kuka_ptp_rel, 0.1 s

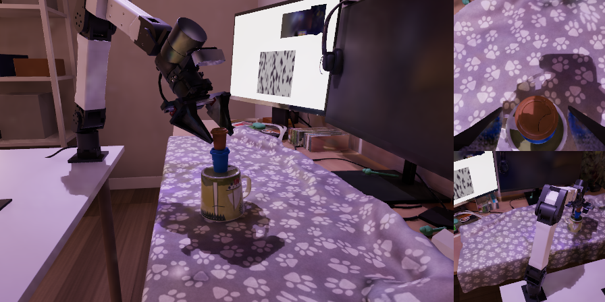R joints -49 108 84 -21 -4 2, 347 -385 169, 49 -49 -72, -75 -66 -5, 57. Camera 279 -948 295, 14 95 -27, 99 -14 0

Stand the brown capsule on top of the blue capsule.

PTP_REL {A1 0.01, A2 -0.30, A3 -0.13, A4 -0.16, A5 0.01, A6 0.01}
GRIP(57.9)
